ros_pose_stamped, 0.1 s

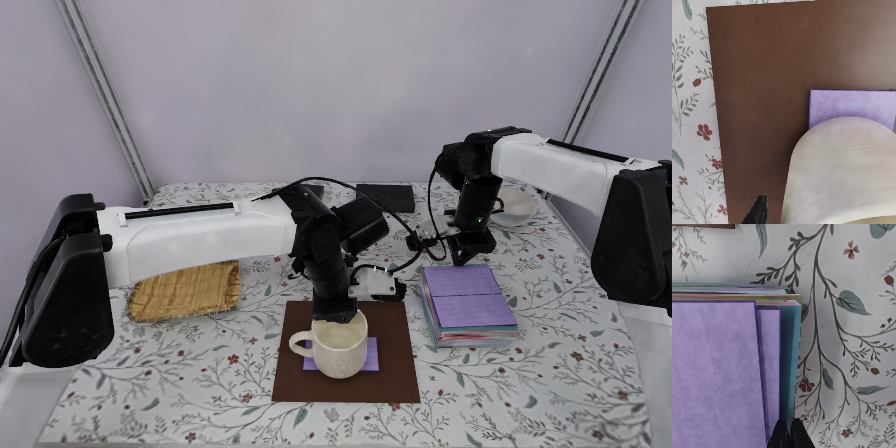R 408 -238 79, -1 0 -100, 100 8 -1, 0. L 285 -12 71, 14 -18 -97, -99 -3 -14, 21. Camera -81 -20 578, 77 4 -64, 4 -100 -1
right_pose: {position: {x: 0.4079, y: -0.2376, z: 0.0793}, orientation: {x: -0.678, y: -0.735, z: 0.002, w: 0.005}}
right_gripper: {position: 0.0000}
left_pose: {position: {x: 0.2853, y: -0.0121, z: 0.0705}, orientation: {x: 0.709, y: -0.696, z: 0.113, w: 0.015}}
left_gripper: {position: 0.0213}

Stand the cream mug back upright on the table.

left_pose: {position: {x: 0.2855, y: -0.0111, z: 0.0693}, orientation: {x: 0.709, y: -0.696, z: 0.113, w: 0.015}}
left_gripper: {position: 0.0000}
